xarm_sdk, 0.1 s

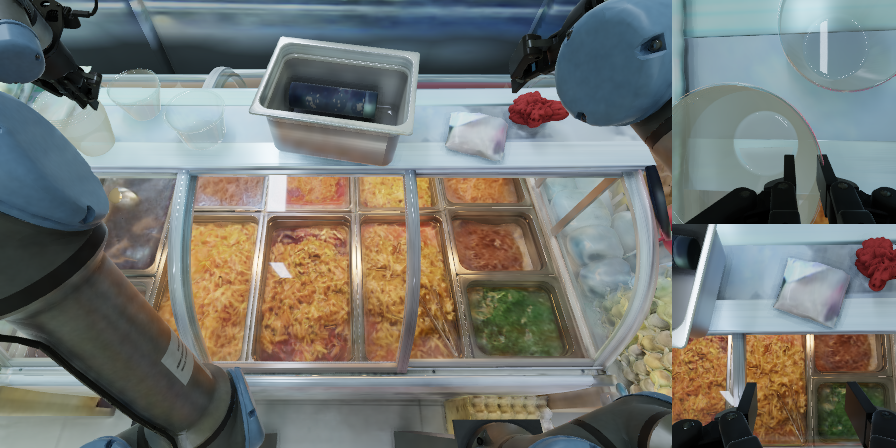R 509 -297 313, 38 0 -93, 0 -100 0, 61. L 677 536 128, 20 9 -97, 1 -100 -9, 17. Camera 72 3 665, 49 0 -87, 0 -100 0
right.set_servo_cartesian([508.9, -297.4, 313.2, 179.9, -22.1, 0.2])
right.set_gripper_position(593)
left.set_servo_cartesian([677.4, 535.9, 128.1, -174.8, -11.8, -0.8])
left.set_gripper_position(165)

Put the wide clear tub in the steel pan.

right.set_servo_cartesian([509.2, -297.2, 313.3, 179.9, -22.2, 0.2])
right.set_gripper_position(595)
left.set_servo_cartesian([676.9, 534.9, 130.3, -174.8, -11.8, -0.8])
left.set_gripper_position(170)
